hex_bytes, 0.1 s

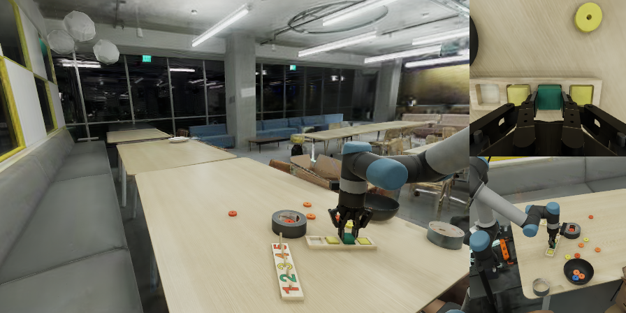R 361 435 674, 0 100 0, 100 0 -7, 30. Camera 477, -1 24 97, 100 3 0

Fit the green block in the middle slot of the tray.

800800800800800800FFD
